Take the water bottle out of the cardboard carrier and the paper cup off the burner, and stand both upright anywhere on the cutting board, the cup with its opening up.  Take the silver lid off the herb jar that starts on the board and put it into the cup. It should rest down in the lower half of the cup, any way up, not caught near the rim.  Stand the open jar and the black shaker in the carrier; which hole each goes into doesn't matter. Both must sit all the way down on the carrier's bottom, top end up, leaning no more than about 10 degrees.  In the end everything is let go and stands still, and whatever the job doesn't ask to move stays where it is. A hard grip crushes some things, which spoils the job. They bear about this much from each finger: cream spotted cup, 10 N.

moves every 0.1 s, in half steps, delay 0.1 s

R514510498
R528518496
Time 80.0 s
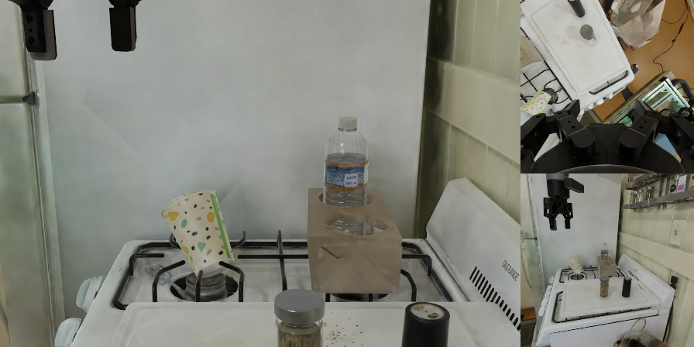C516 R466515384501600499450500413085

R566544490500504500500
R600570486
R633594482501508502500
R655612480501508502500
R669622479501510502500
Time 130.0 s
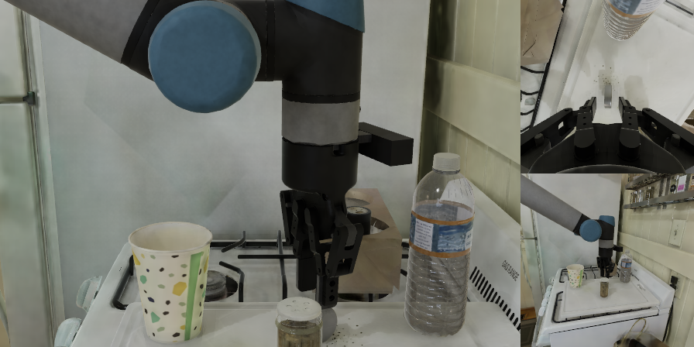C516 R516578403500600500538500408036

R497536497
R499526498
R499518498501500502464
R499512498500500500464
R499508498500500500464
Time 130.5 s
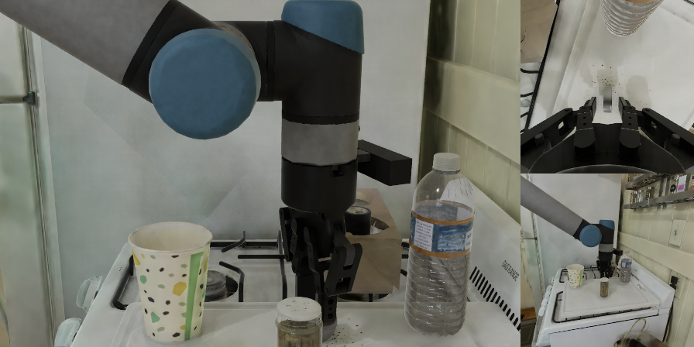C516 R516581403500600500538500408036

R499506498
R499506498500502500475
R499504498501502502488
R499504498501502502489
R498504499501500502489
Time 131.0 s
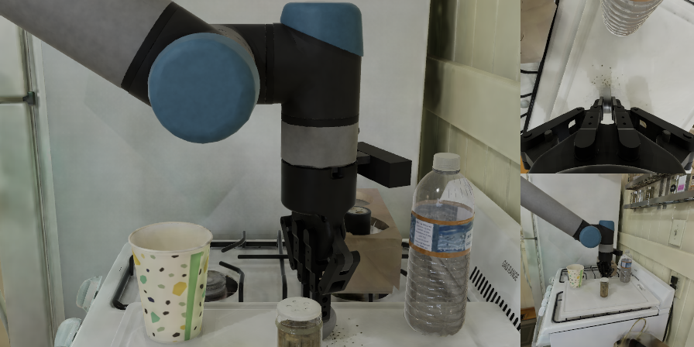C516 R516582402500600500538500408012

R498488499
R498472499
R499428498
R502384499
R500342500
R498312501
R459320509
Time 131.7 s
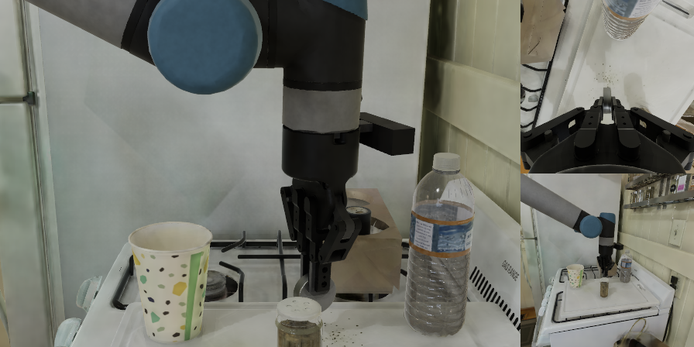C516 R515565402499600500538501408012

R419338515
R370386525
R334428532
R316462535
R311486537
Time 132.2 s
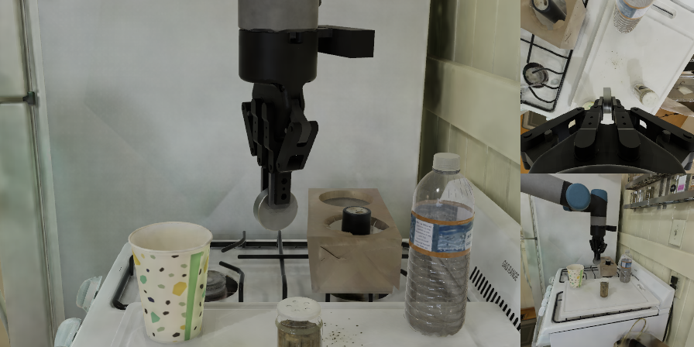C516 R497549406499600500538500408012

R340496530
R370500525
R413502516
R447500510
R471500507
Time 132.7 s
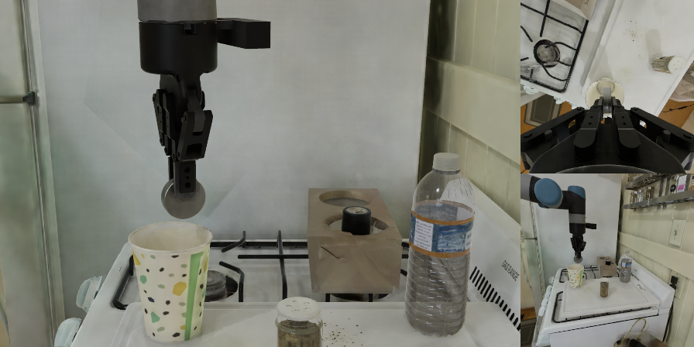C516 R479549409499600500538500408012

R485498505
R492498502
R496498501
hold
hold
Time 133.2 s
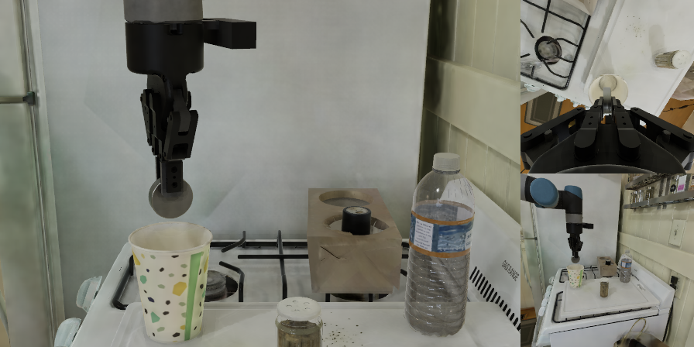C516 R478549409499600500538500408012

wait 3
R498512499
R494526495
R494552495
R496574495
R499592496
R499602498
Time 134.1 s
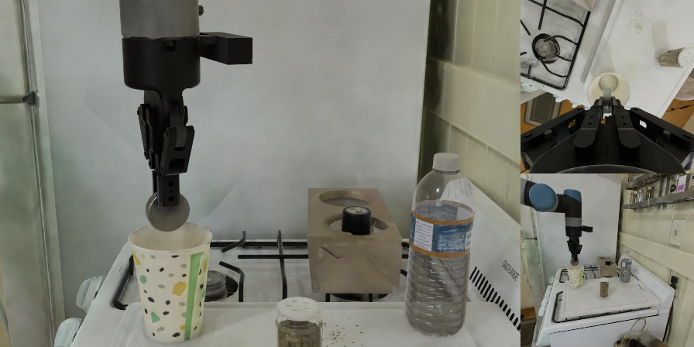C516 R477557409499600500538500408012

R499594498
R499584498
R499568498
R501554498
R501538498
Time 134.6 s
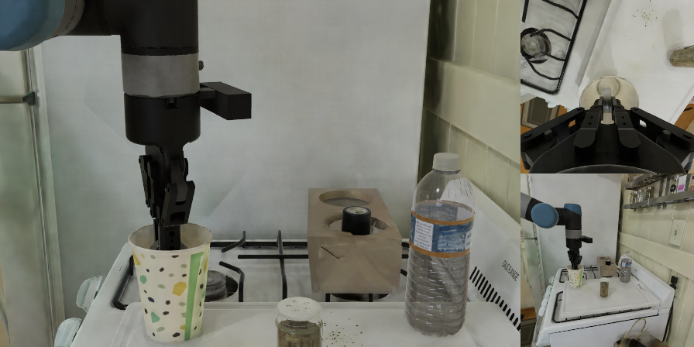C516 R477568409499600500538500408012

R502524499
R502514499500500500514
R502508499500500500508
R501506498500500500508
R501504498500500500508
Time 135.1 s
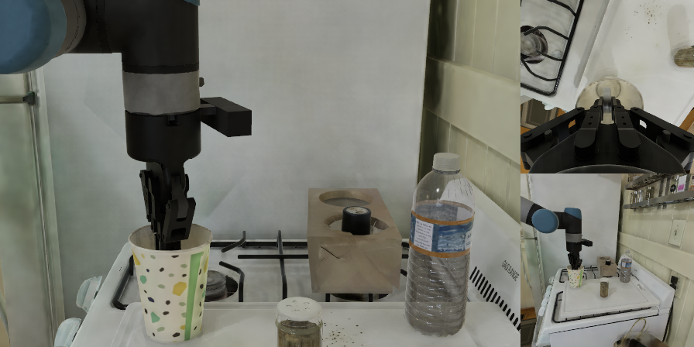C516 R477571409499600500538500408018

R501504498
hold
hold
hold
hold
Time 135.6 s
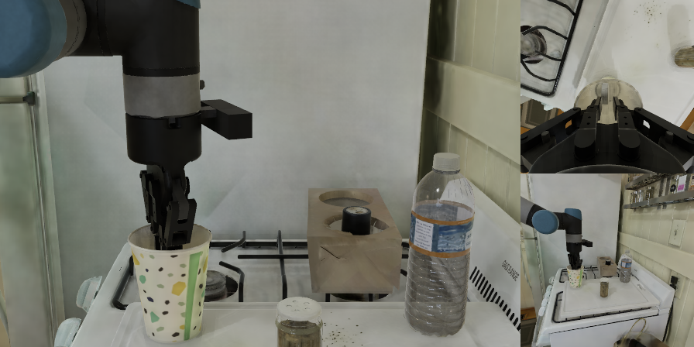C516 R477571409499600500538500408020

R500482500
R501464502
R503426497500500500540
R510392493500500500540
R548402458499500498540
R585422422499500498540
R618458388499510498530
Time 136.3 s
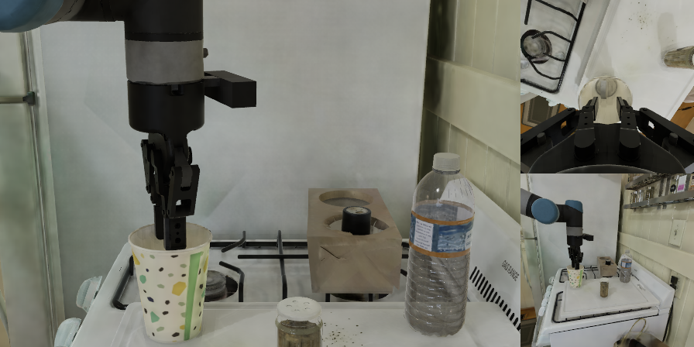C516 R480560406499600500538501408044

R642486364499520498516
R650510356500534500500
R653526352500546500500
R629528377500544500500
R605526399499540498500
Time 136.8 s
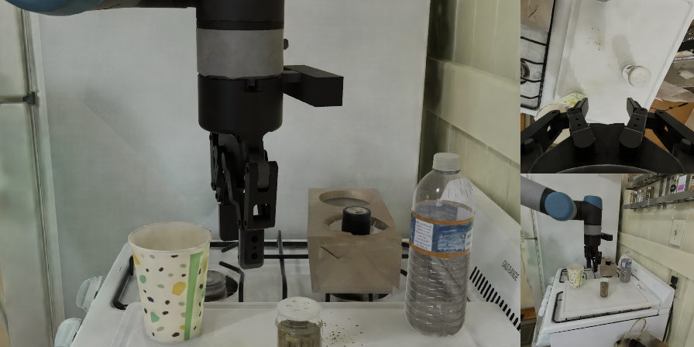C516 R501561386499600500524501403060

R571516432499528498500
R544508459499516498500
R525502478499508498500
R514498490
R509496495
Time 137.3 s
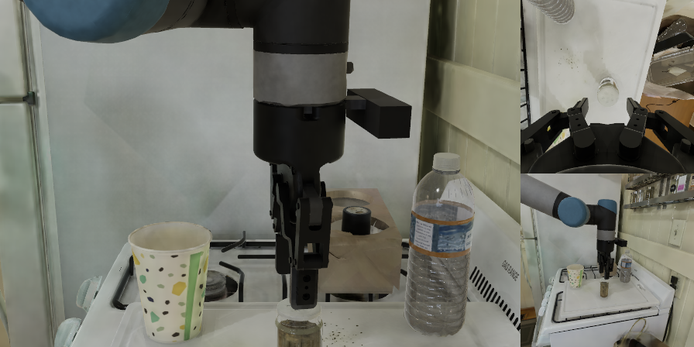C516 R509563378499600500513500401060

R506496498
R504496499
hold
hold
hold
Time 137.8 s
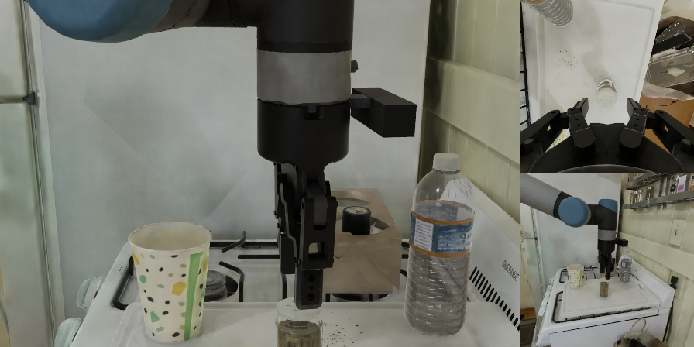C516 R510563378500600500513500401060

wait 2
R499512502
R497522503
R497538503
R495550504
R495554504
R495554504
R495542504
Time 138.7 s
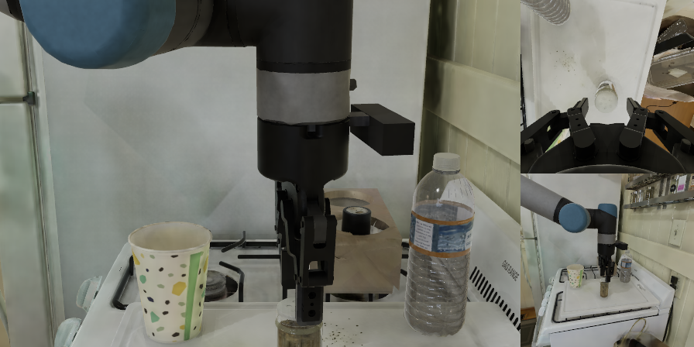C516 R510568378500600500513500401060

R495530504
R495518504
R495512504
R497508503
R497504503
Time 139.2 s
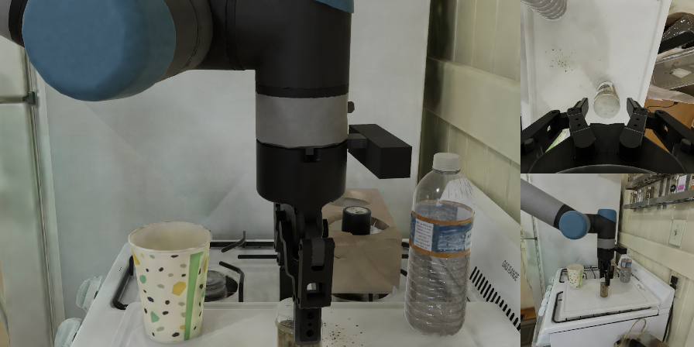C516 R509572378500600500513500401060

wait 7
R502496499
R502496499
R502496499
hold
hold
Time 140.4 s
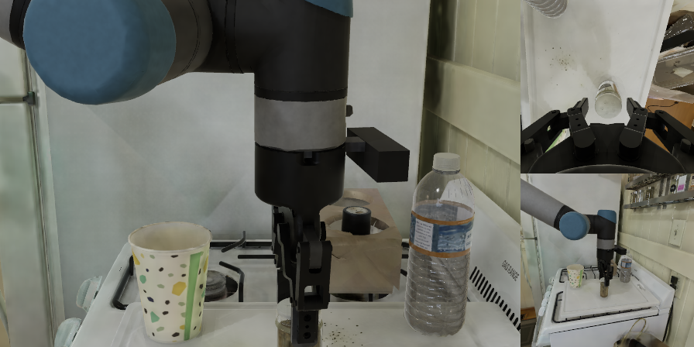C516 R509572379500600500513500401060

hold
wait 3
R501502498501500502460
R501502498501500502460
R501502498501500502460
hold
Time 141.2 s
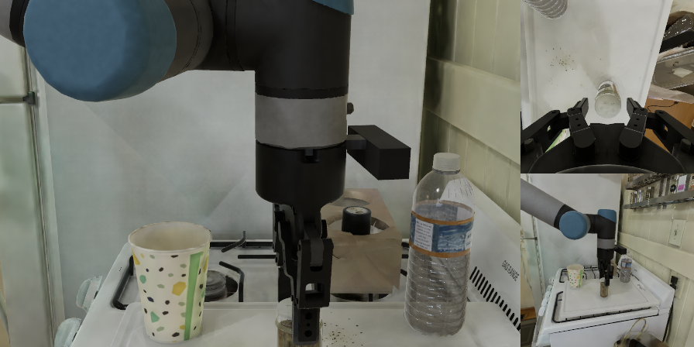C516 R509571378500600500513500401050

R500502500500500500460
R500504500500500500460
R500504500500500500460
R500504500500500500460
R499486502
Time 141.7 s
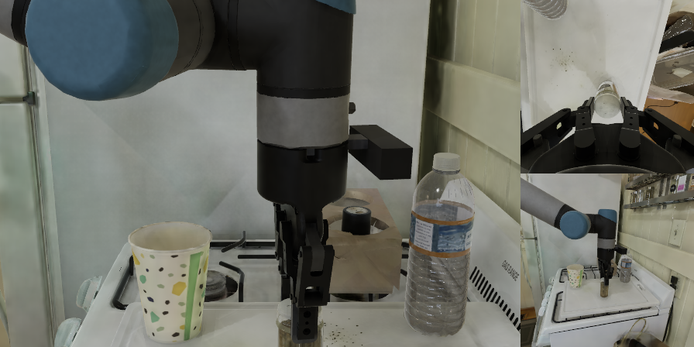C516 R509571378499600500513500401040

R499468502
R506432532
R514398560
R524374599
R532362630
R539376662499504498490
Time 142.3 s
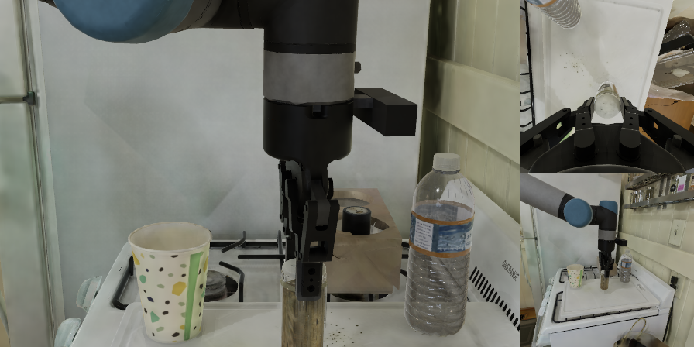C516 R512557388499600500513500401040

R542394684499506498490
R545428702500508500490
R549456713500510500490
R549476719500512500490
R550490723500514500490
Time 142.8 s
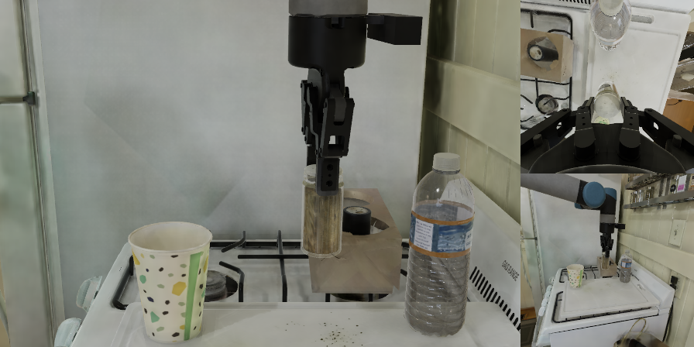C516 R520547417499600500508500400040

R550496725500514500490
R550500725500514500490
R551502727500514500490
R549502728500514500490
R547502722499514498490
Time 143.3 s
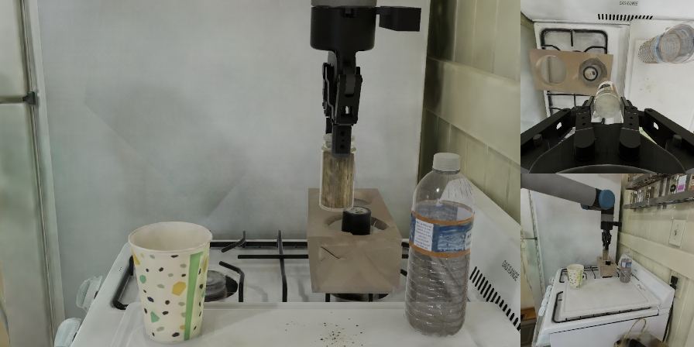C516 R527547447499600500502500400040

R545502714499512498490
R538502679499510498490
R529502644500508500490
R519500595
R509500558
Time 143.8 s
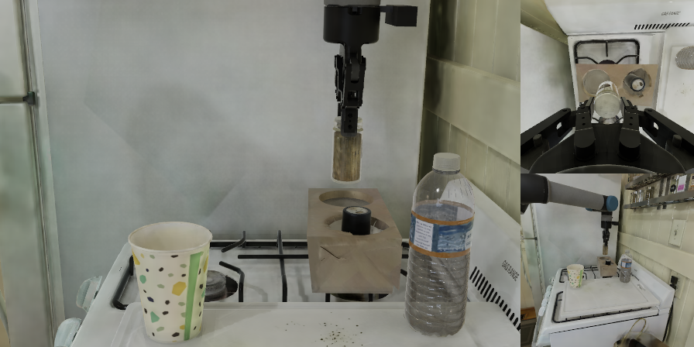C516 R534547475499600500496500400040

R504500532
R501500516
R499498511
R498498507
R497498505
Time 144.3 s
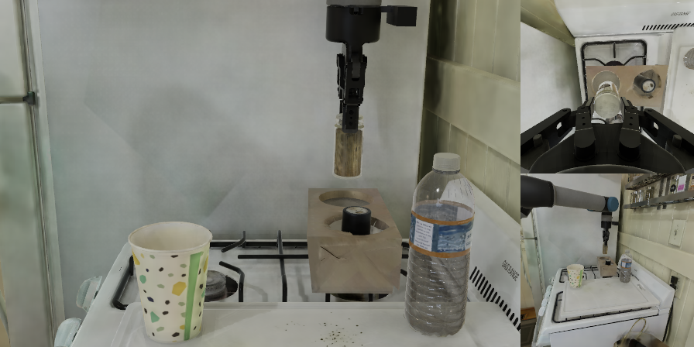C516 R534547478499600500495500400040

hold
hold
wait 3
R498516499
R498532499
R496560499
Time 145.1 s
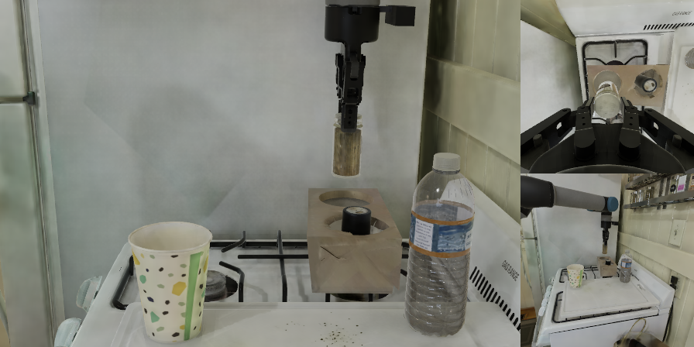C516 R534549479499600500495500400040

R498584499
R498600499
R498614499
R498612499
R498608499
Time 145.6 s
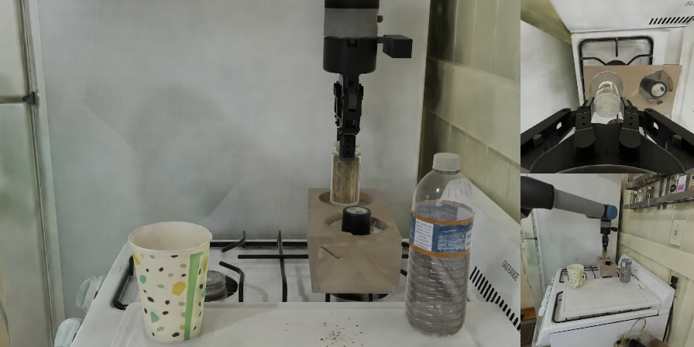C516 R534561479499600500495500400040

R498590499
R498576501
R498554501
R498536501
R498522499500500500514
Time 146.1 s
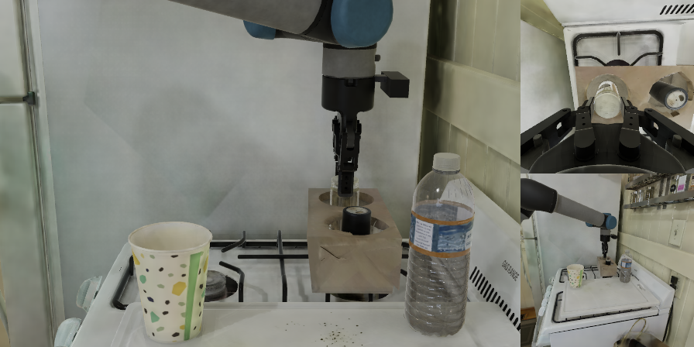C516 R534572479499600500495500400040

R498514499500500500510
R498508499500500500510
R500504500500500500510
R500500500500500500510
hold
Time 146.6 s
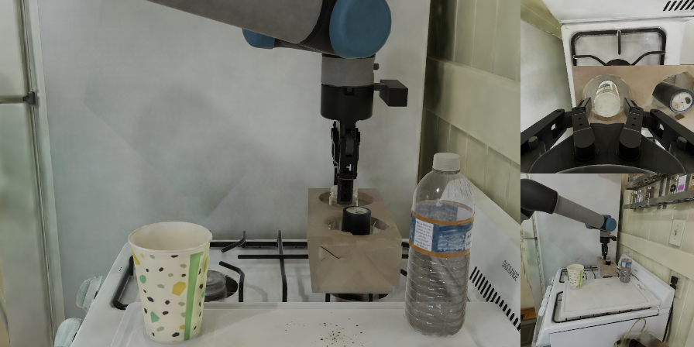C516 R533574479500600500495500400050

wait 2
R500482500
R500468500
R490434501500500500535
R482404501500500500535
R457380503500500500535
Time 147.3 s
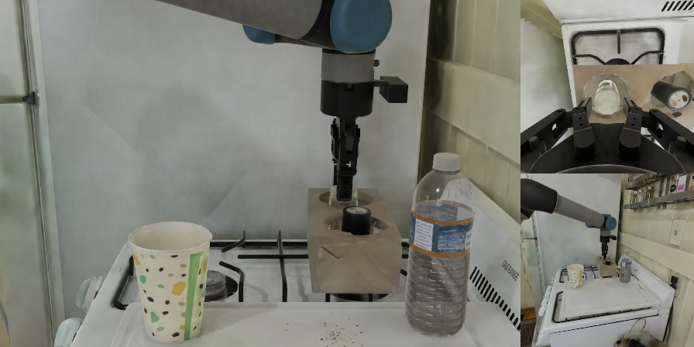C516 R533570478499600500495500400050

R434368503501500498535
R434382503501500498524
R439400504501500498510
R457432503
R471456501
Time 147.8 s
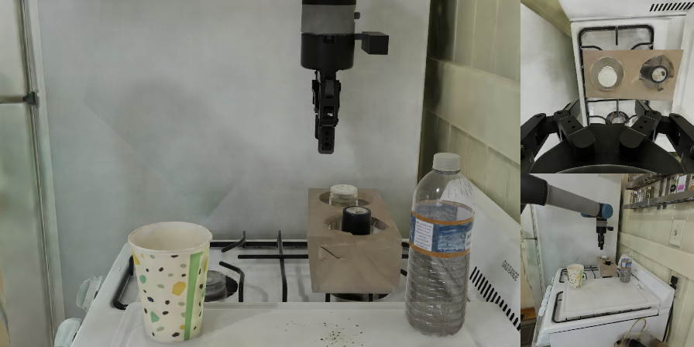C516 R524554479499600500495500400085

R484474501
R491484499
R496490499
R498492499
R498494499
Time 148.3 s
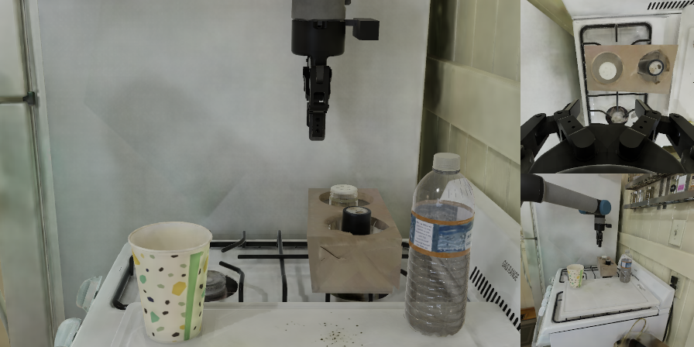C516 R522552479499600500495500400085

R500496500
hold
hold
hold
hold
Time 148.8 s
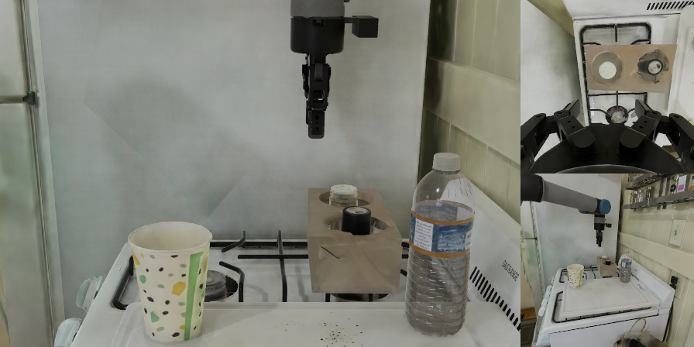C516 R522551479500600500495500400085

hold
hold
hold
hold
hold
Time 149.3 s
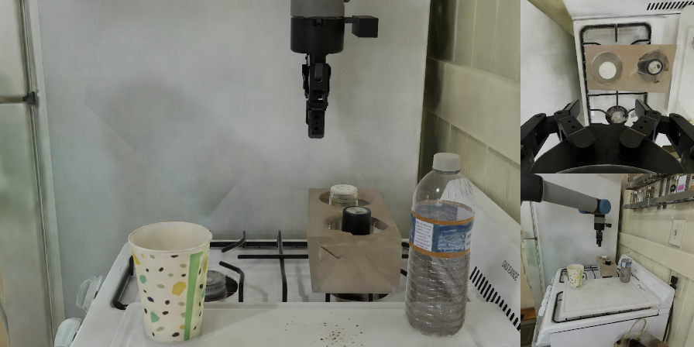C516 R522551479500600500495500400085

hold
hold
hold
hold
hold
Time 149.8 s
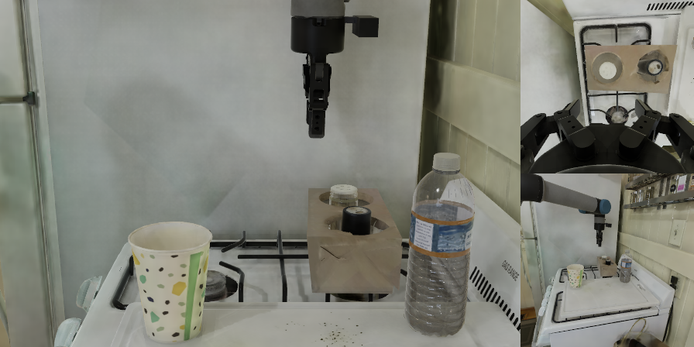C516 R522551479500600500495500400085

done
